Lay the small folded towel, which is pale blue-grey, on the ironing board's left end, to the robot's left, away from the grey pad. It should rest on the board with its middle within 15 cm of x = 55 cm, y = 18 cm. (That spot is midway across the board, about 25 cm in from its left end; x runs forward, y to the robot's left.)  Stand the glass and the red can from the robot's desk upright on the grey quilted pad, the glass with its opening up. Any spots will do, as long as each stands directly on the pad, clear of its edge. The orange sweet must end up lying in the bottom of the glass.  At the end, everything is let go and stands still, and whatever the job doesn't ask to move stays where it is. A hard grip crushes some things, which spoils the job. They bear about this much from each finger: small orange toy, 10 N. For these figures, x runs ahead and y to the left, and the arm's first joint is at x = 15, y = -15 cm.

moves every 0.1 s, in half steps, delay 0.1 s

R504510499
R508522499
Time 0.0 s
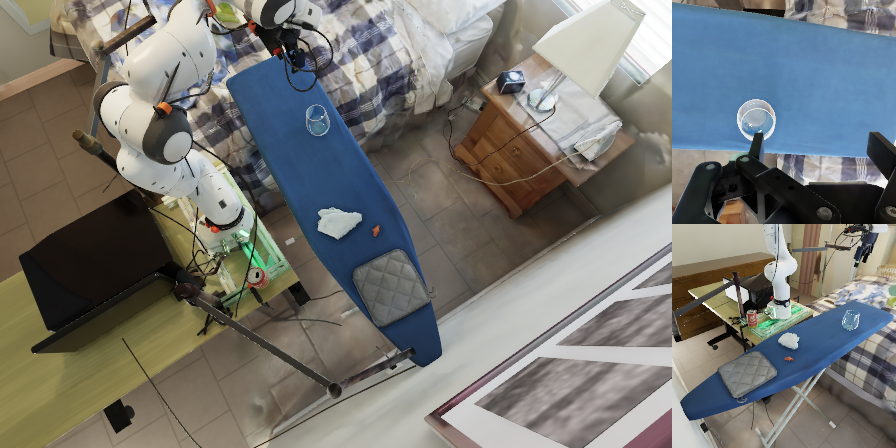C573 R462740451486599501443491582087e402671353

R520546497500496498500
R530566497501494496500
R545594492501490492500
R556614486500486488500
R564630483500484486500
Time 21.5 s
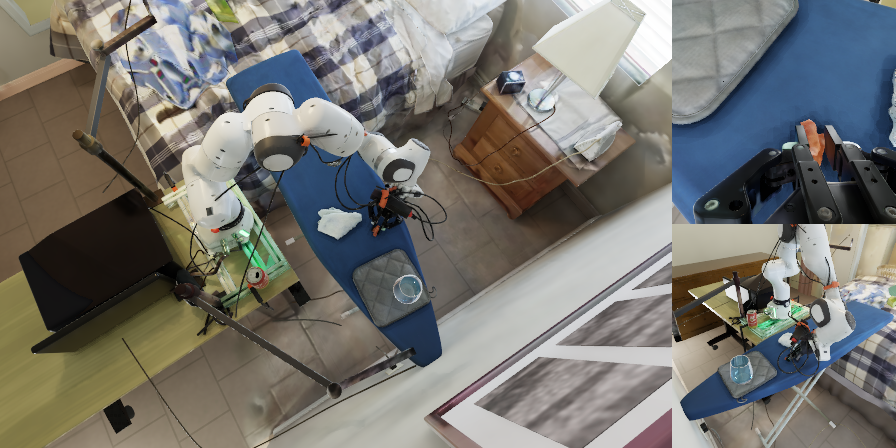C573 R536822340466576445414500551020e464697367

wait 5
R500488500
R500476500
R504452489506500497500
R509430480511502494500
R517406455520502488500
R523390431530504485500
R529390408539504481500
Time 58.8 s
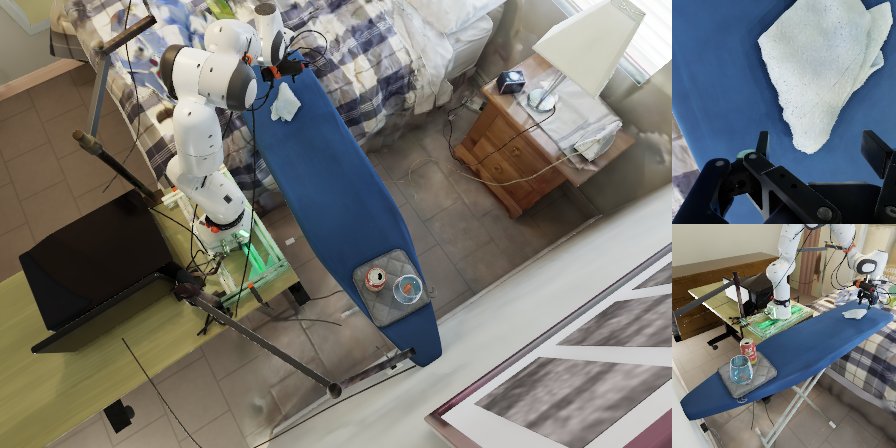C573 R448811488502600499403502475079e427683390

R497436496501496506500
R498456498501496506500
R498478500501496506500
R496492503501494506500
R496500503501494508500
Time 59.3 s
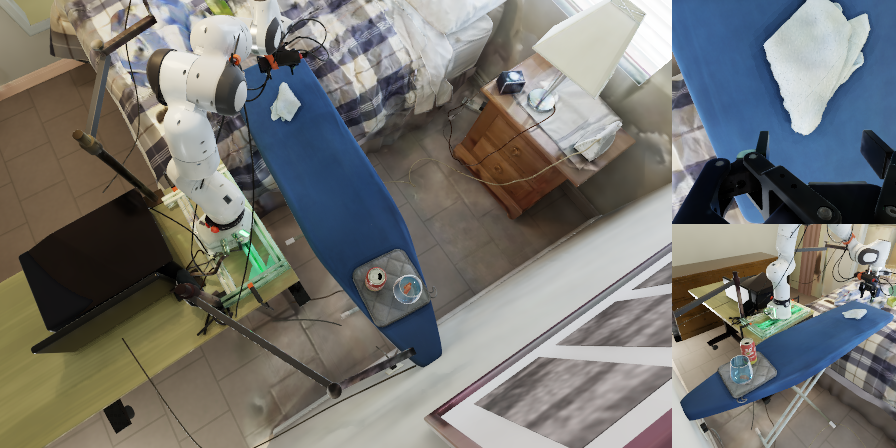C573 R449800488503600499403503476079e423679385

R497502505501494508500
R499502504501496508500
R497502505501496506500
R499502504501496506500
R499502504
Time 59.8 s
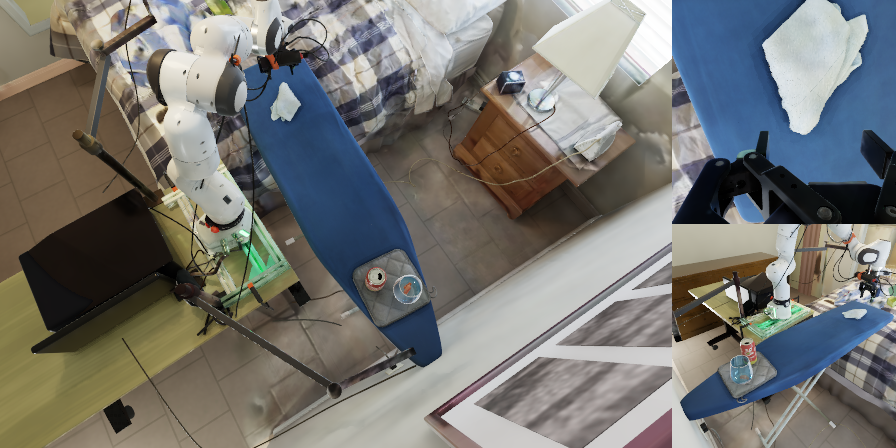C573 R448800487501600500403501474079e423679384

R499504504
R499504504
R499504504
R499504504
R500504502
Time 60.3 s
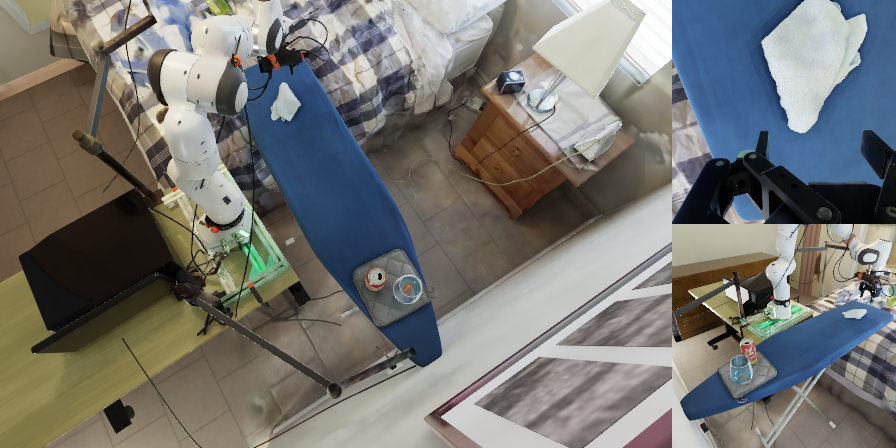C573 R448800488500600500404500473079e424679384

hold
hold
hold
hold
hold
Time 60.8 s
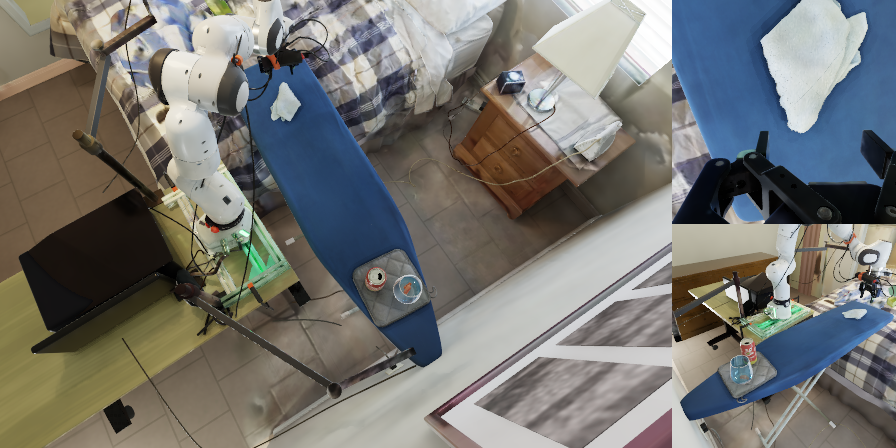C573 R448800488499600500404499473079e424680385

hold
hold
hold
hold
hold
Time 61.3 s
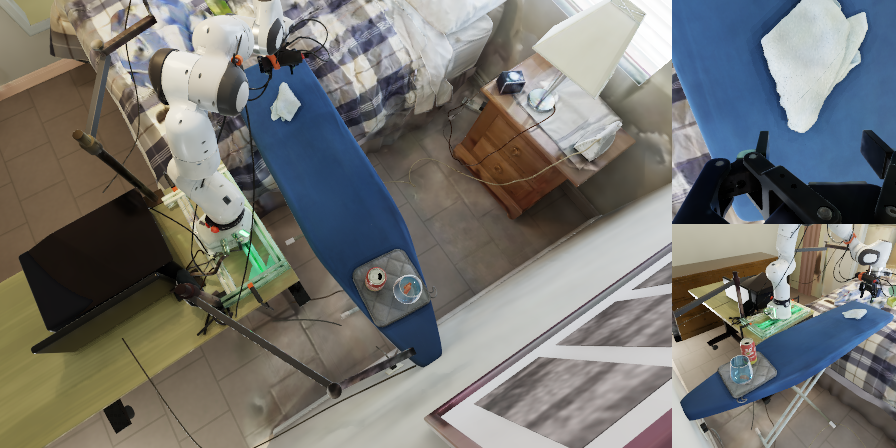C573 R448800488499600500404499473079e424680385

hold
hold
hold
hold
hold
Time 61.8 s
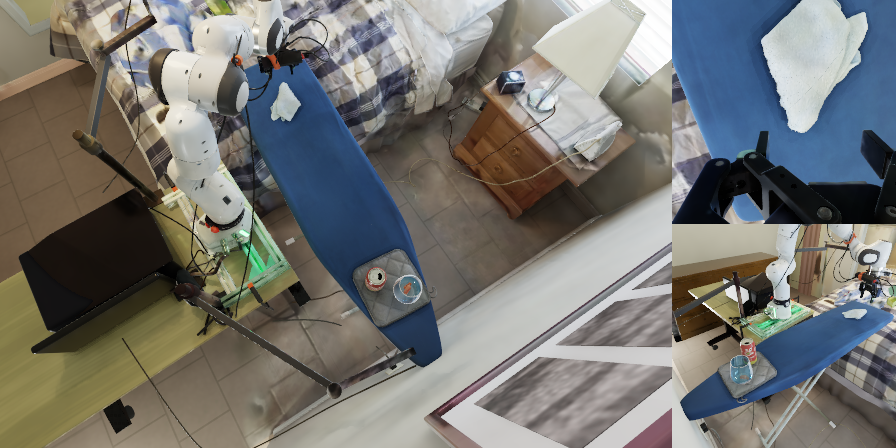C573 R448800488499600500404499473079e424680385

done
